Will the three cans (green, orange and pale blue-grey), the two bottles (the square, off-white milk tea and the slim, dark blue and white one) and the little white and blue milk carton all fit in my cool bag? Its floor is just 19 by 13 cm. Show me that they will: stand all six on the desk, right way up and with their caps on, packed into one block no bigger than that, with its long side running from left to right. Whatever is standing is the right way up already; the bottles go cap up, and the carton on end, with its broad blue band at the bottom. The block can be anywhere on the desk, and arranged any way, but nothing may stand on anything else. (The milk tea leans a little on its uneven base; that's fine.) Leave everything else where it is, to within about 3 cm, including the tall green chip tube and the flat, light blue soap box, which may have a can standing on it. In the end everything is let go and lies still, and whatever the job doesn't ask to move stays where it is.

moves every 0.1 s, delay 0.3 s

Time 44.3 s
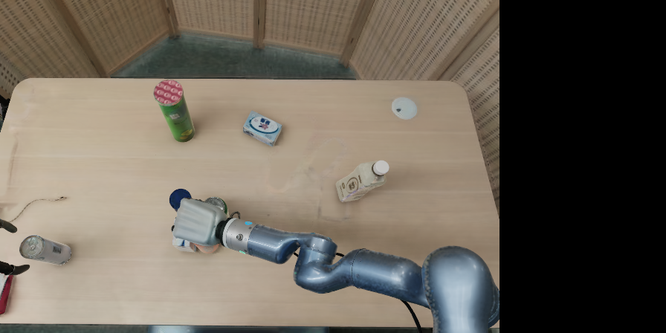C568 R472692287495598483403500524056e561605252 L373687276536591521450500586080e369589218

R502493498498500501500 L506514504
R502484498497500504500 L505512503
R504476501498500504500 L503506502500500500460
R504474499496499504500 L501502501500500500460
R504477500497499504500 L500500500501500500460
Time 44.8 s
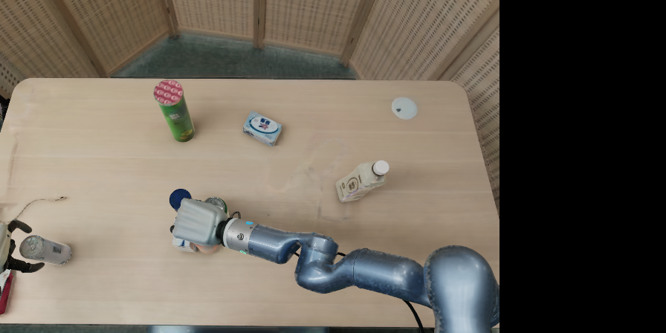C568 R472690286493598480403498525066e561603252 L377695278536591521449500586077e370597220

R504483501500499503500 L500500500500500500460
R503492500 L500500500500500500460
R501497500
L500493499
L500486499
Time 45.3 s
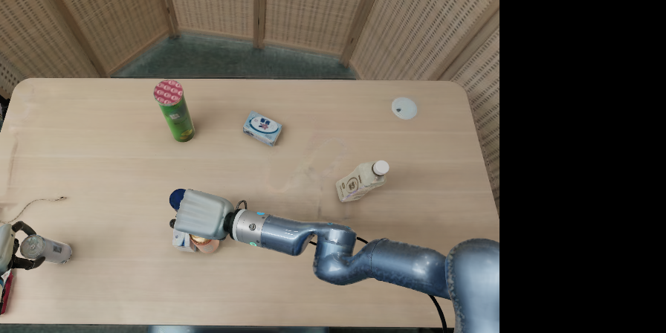C568 R473679286486596475404492525066e563594253 L377696279536591521449500586052e371598221

L499478501
L499474503
L499477504
L499483503
L499491502
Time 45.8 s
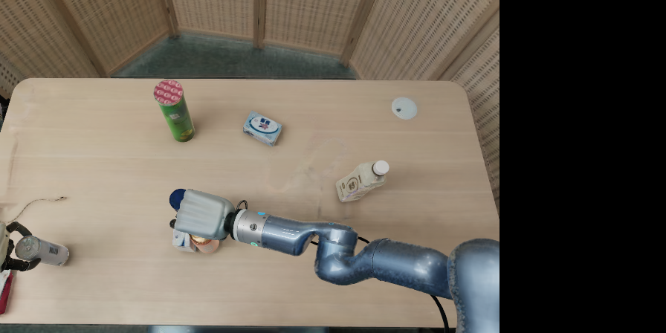C568 R473679285486596475403492525066e563594253 L378690278537591521449501586052e370593220

L500496502
L501498502
L500498502
L500498502
L500498502
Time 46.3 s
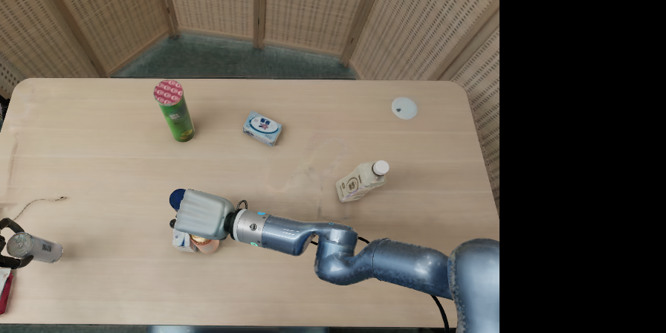C568 R473679286486596475403492525066e563594253 L377685278536591521449501586052e370588220

L500498502
L500499501
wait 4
R507500501498505500520 L510499508502503501490
R514500502496510500520 L519499515504507502490
R523500503493517501511 L534498526505511502490
R526499503491521503505 L541497531505513503490
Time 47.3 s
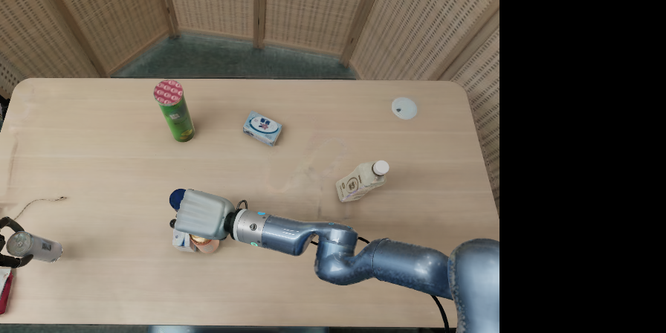C568 R474679286486596475404492526070e564594252 L378685279536591521450499586052e370588221

R516500497490515504500 L528497521504508501490
R516500497490516505500 L529497519503508501490
R526499503493521504500 L537497525503510502490
R533500505492525505500 L552495531502513500490
R533500505492524505500 L551496530501512500490
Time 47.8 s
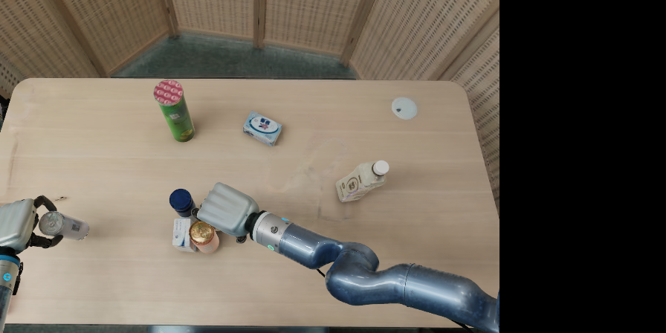C568 R484679287476592470414494551083e576600245 L393684290536591522465491593052e374593228

R533500504493524506500 L550496529500512500490
R533500504494525506500 L551496528499512500490
R533501504494525507500 L552496528499511500490
R532500505495524507500 L553496527498510500490
R532500504496524508500 L553497525497510500490
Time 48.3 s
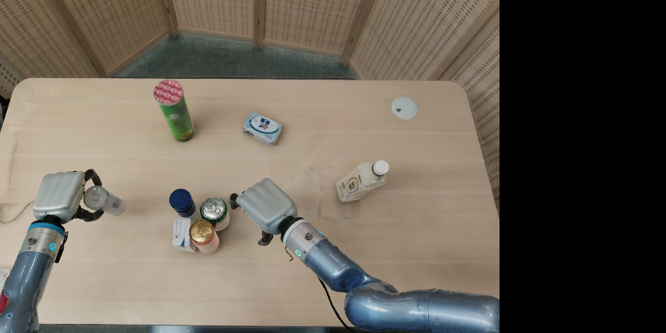C568 R500679289455585473443496582083e581595242 L417681304538591516486489598052e382595239

R531499504496524509500 L554496524497511499490
R531500504497525509500 L555499520497512499490
R531500504498525508500 L556500518497512500490
R531500503498524509500 L558503513497513500490
R531500504499524509500 L559503509497513500490
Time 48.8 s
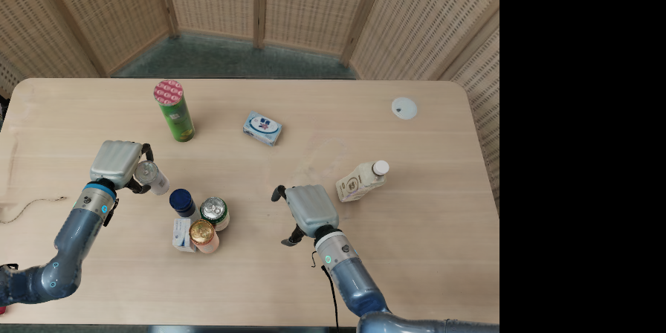C568 R517679291435576491484498599084e587600235 L443679318540591506505492600052e395593251

R531500504501524509500 L558508502496514500490
R530500503501524509500 L559510497497514500490
R530500503502524509500 L556514488497514500490
R530500504503525509500 L555516482497515500490
R531501503503525508500 L542518477497513500490
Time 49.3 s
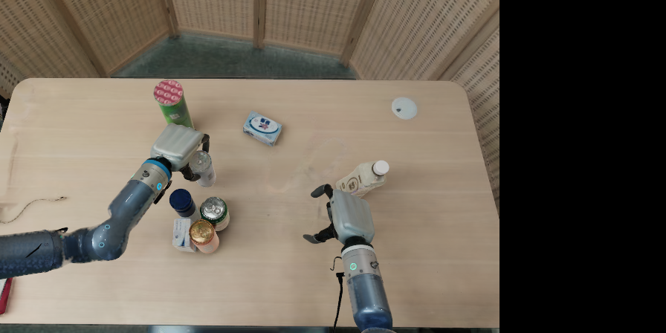C568 R533678293427565521528500596084e590610228 L472681323539592492527497596052e410594258

R531500504503524508500e492521493 L532518474497511499490
R531500504504524508500e490520494 L514517473498506500490
R531500504505524507500 L500516474499503500490
R531501503506525506500 L492513480
R531501503506525506500 L490510484
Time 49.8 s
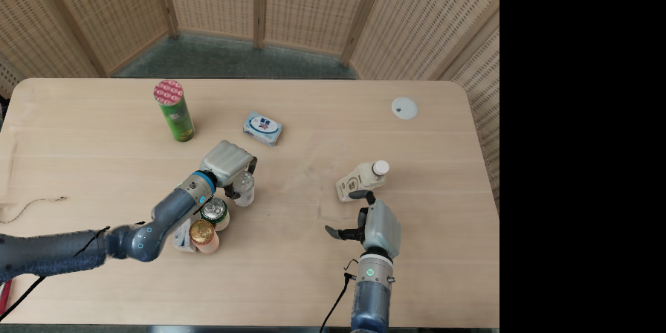C568 R549678295434551556566503575084e587621222 L494689313537591480548500588052e420601259

R530501504507524506500 L493509489
R530502506507524505500 L494510492
R524505516506522503500 L497507495
R518507525506520503500 L498503498
R506508526504511502500 L499501499
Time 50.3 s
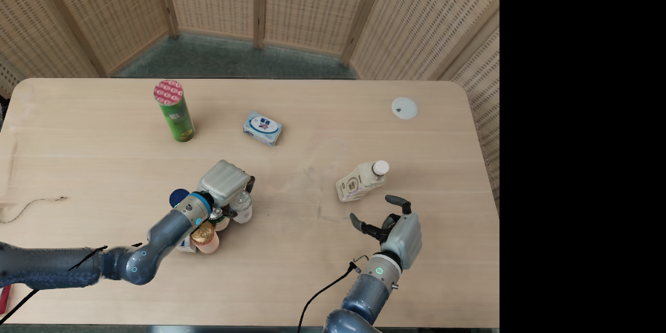C568 R565678297461536584591505540084e579632221 L492694305536591479549501587052e417605258

R498508523501504501500 L499502499
R497504513 L499502498
R498501504 L499502498
hold
hold
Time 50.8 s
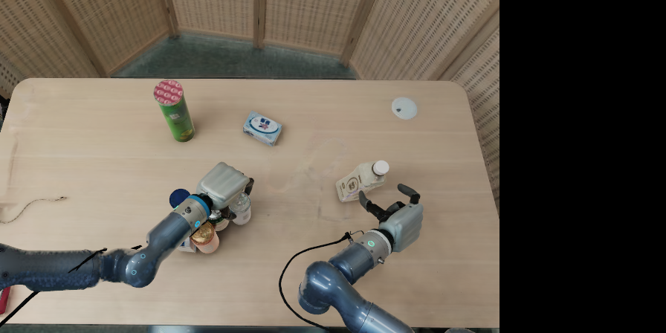C568 R571681308480529593598506519084e568636227 L491695304536591479549500587052e416606257

hold
R498503507 L500500500500500500521
R497505515 L500500500500500500521
R495505518501500500491 L500500500500500500517
R495505518501501500491 L500500499500500500506
R495506515e489492516 L497493501
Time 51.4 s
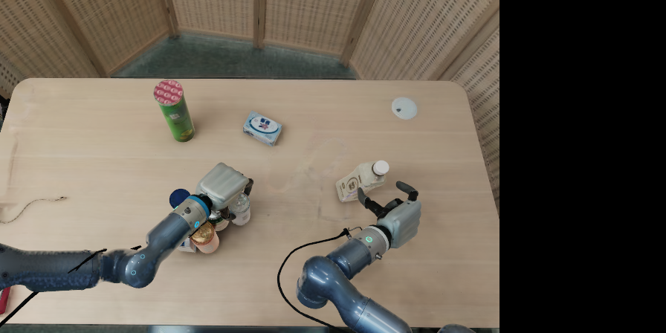C568 R571682310480529594598506519084e567636228 L491696304536591479549501587055e416606257

R495504513e492491515 L494485503
R499501508499499499460 L491478507
R500499503500499499460 L491475507
R501500500500500499460 L493479506
R501500500500500500460 L495484504
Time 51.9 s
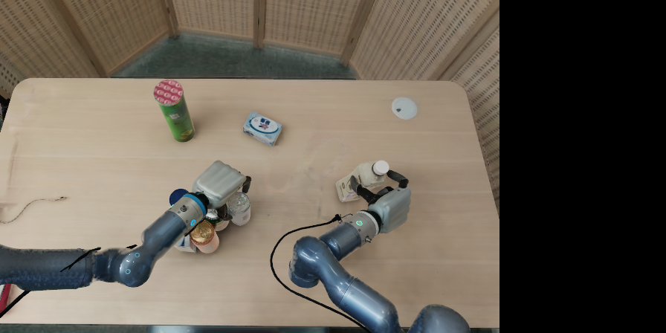C568 R569685317481529594598507518068e561634234 L489692304536591479549501587061e414603258

R501500500500500500460e501495504 L498491501
Re501495505 L500496500
R500492500
R500485500
R501477501
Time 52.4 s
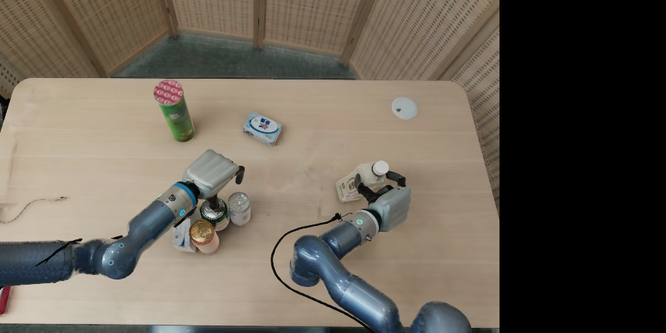C568 R569685318481528594598507518055e562633235 L486684307536591479549501587061e411595258

R502471502
R502475502
R501480503
R501489502
R500493502
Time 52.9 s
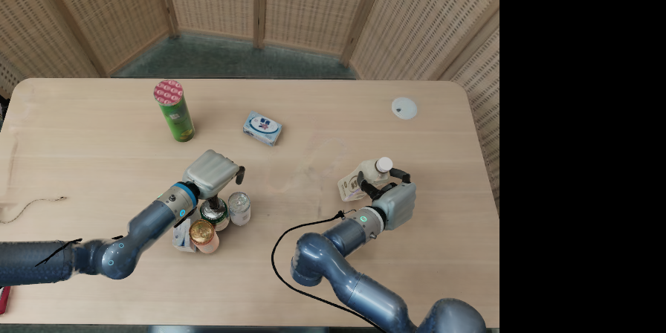C568 R569677317480530593598507518055e564630237 L486684306536591479549501587061e411595258

R500496502
R501496502
R501496502
R501496502
R500497501
hold
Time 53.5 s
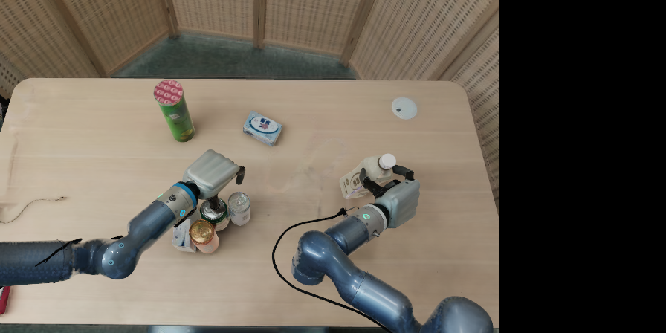C568 R569674317481530593598507518055e565629237 L486684306536591479549501587061e411595258

hold
hold
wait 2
R492501496500495500490 L490497497500498498525
R483501492500490500490 L480493493501495496525
R473503486500484500490 L464489490502491493513
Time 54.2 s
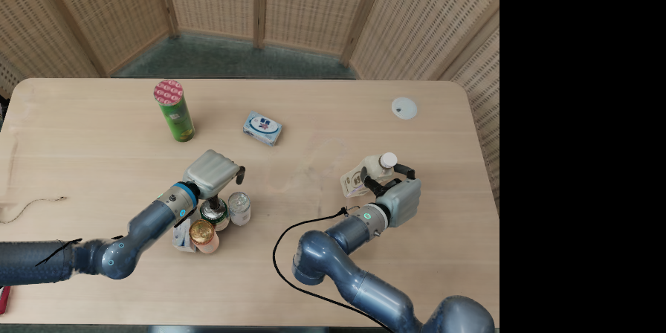C568 R569673318481529594598507518055e566628237 L486684306536591479549501587061e410595257

R467502482500480500490 L456486487503490491505
R463504480499477500490 L450485486504489491500
R462503480500476500490 L450483485504489491500
R461503479500476500490 L449483484504489491500
R461503478500476500490 L449484484505489491500
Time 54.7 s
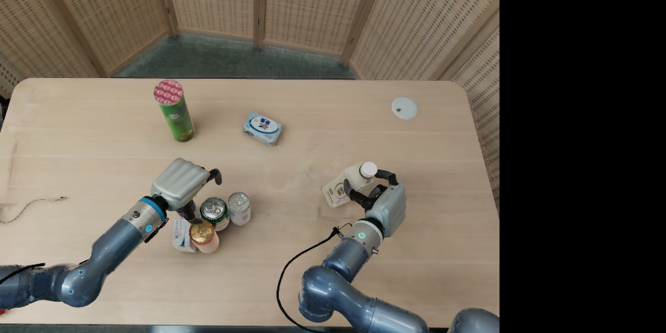C568 R556674312457529586590507542055e573628233 L472679301548586486539494592083e396596250

R461503479500476500490 L449485482505489492500
R461503479500476500490 L449484482505490492500
R461503479500476500490 L449484482506490492500
R460504479499476500490 L449485481506490493500
R461504479499476500490 L450485481506490493500
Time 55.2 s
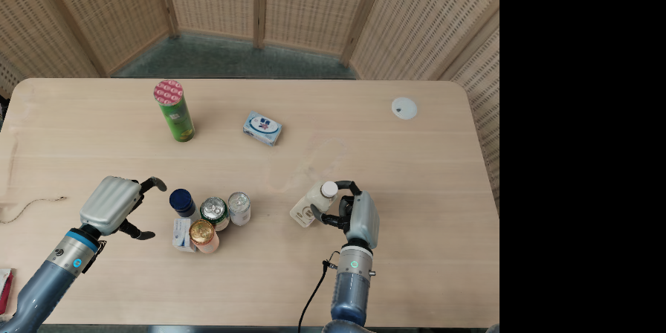C568 R536676302425529560564507577055e582623228 L447669292564577503518481597083e376596230

R460503479500476500490 L449485482507491494500
R459503480500476500490 L452486483507492495500
R459504481500476500490 L455487483507492496500
R463505487500481499490 L467490487505494497500
R466507493500486499490 L477494490503496498500
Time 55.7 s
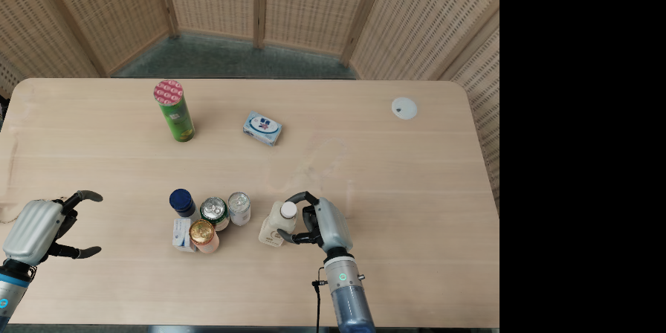C568 R515677291407529523526508596055e586616229 L422661284573565522498470595083e367593211

R470508501500491500490 L489497495
R473510506500495501490 L495500497
R479508508 L499500498
R484506507 L498500499
R488507505 L499501499
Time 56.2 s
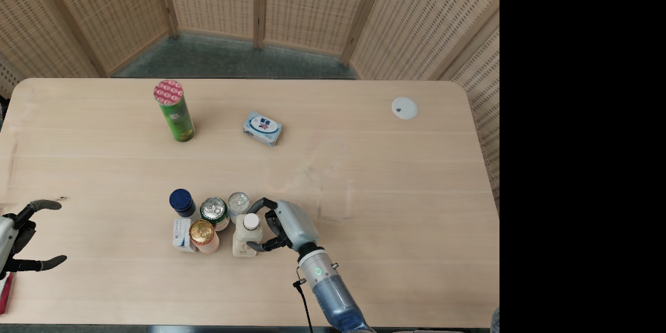C568 R498681287405530497499508600055e582614235 L410657279574560532489464593083e366592204

R492508504 L499501498
R495505502
R497501501
hold
hold
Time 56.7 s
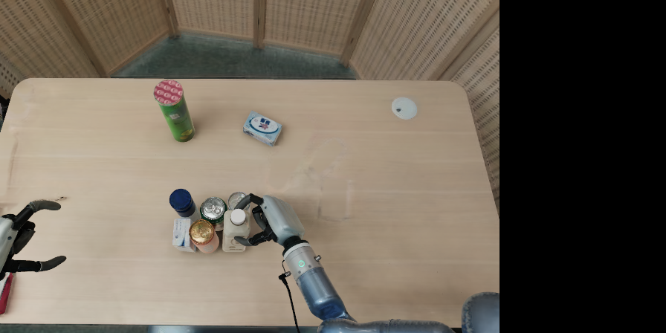C568 R492685290404529497499507600055e577618237 L410657279574560532489464593083e366592204

hold
R499500500500501500522
R499500500500500500522
R500499500500500500517
R501502498500500499506
R501503499
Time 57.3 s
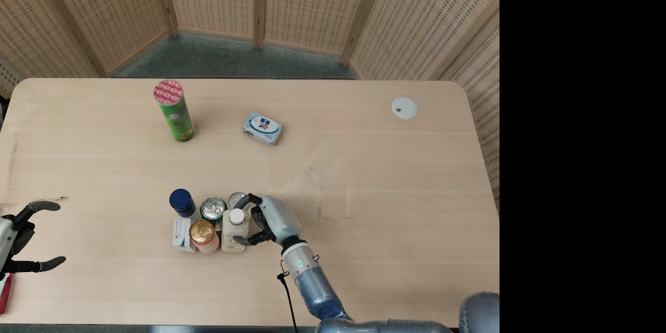C568 R492684291404529497499507600059e576619237 L409657279574560532489464593083e366592203

R501502499
hold
R508491500
R516480500
R525474502501501499523
R529473502502501499523
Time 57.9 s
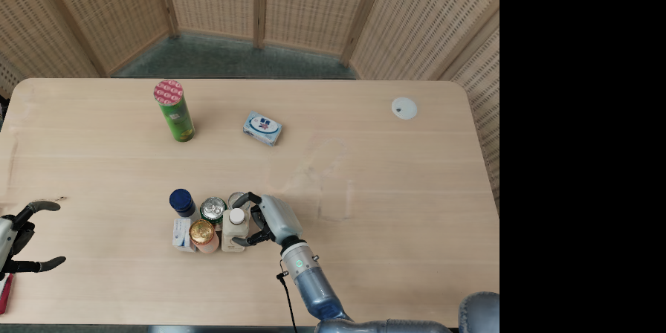C568 R492684290404529497499507600064e577618237 L409657279574560532489464593083e366592203

R542478502506501495511
R553483502510502492500
R561487501512503491500
R562487500512504491500
R563487500512504490500
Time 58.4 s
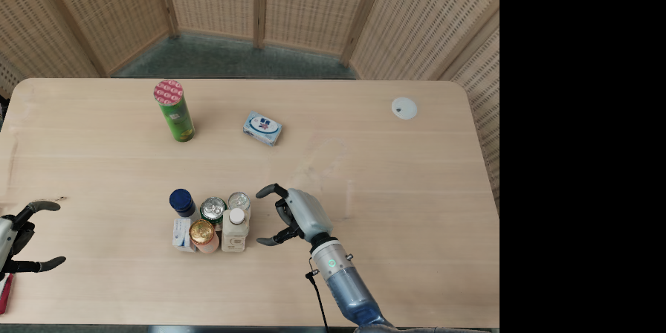C568 R507672291406533500500501600084e587606232 L409657279574560532489464593083e366592203

R564486501513505489500
R562487501512505489500
R559488501511505490500
R545491500509504492500
R532493500506503494500
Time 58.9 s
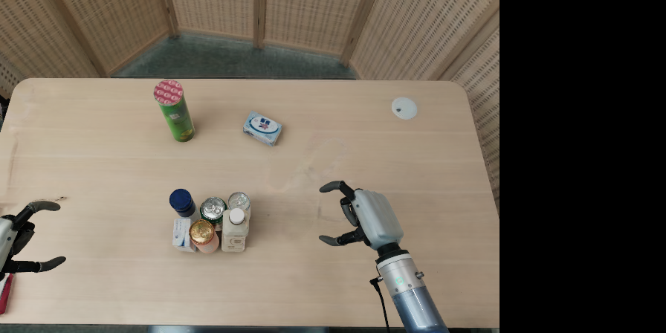C568 R538665291413547515505479598084e598597218 L409657279574560532489464593083e366592203

R515496500503501498500
R506498500
hold
hold
hold
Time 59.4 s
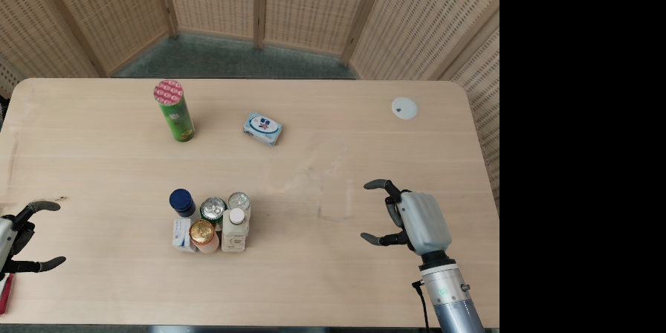C568 R555661291419553525508468594084e601593212 L409657279574560532489464593083e366592203

hold
hold
hold
hold
hold
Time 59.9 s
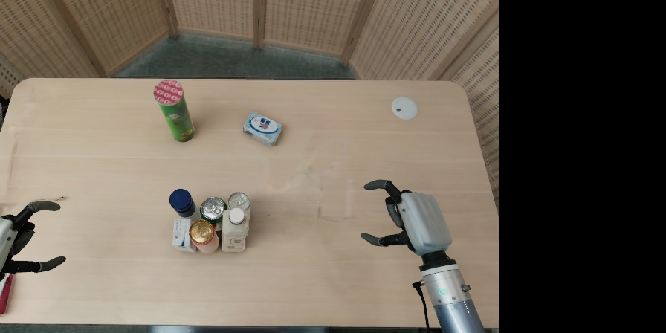C568 R555661291419553525508468594084e601593212 L409657279574560532489464593083e366592203

hold
hold
hold
hold
hold
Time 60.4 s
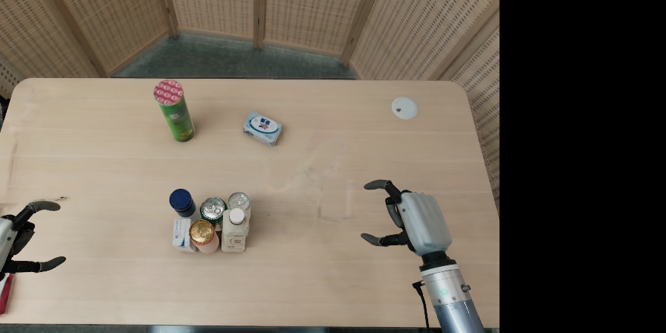C568 R555661291419553525508468594084e601593212 L409657279574560532489464593083e366592203

done
